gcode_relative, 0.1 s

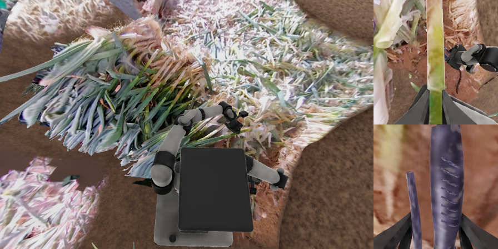R 141 -413 34, 1 1 -100, 7 100 1, 47. L 357 -265 414, -19 -50 -85, -74 -50 45, 12. Camera -199 39 1558, 46 1 -89, 3 -100 0

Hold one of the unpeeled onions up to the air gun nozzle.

T1 G91 G1 X0.6 Y0.0 Z0.1 A0.0 B0.0 C0.0 S2.2
T2 G91 G1 X0.0 Y0.0 Z0.0 A0.0 B0.0 C0.0 S8.2
